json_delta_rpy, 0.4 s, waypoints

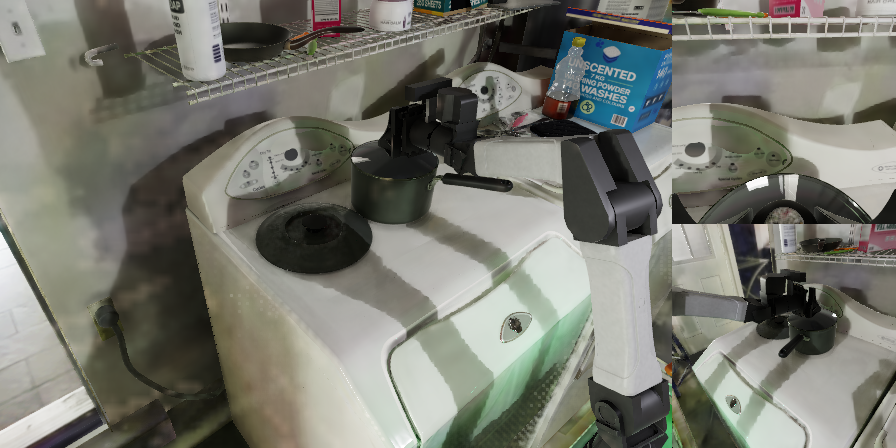R 615 -125 158, 99 -9 -11, -9 -100 0, 51. Camera -25 518 583, 64 -50 -58, -61 -79 0

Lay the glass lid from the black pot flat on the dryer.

{"arm": {"position": {"x": -0.7, "y": 0.1, "z": 50.5}, "rotation": {"roll": 0.1, "pitch": 0.2, "yaw": 0.0}, "grip": 0.14}}
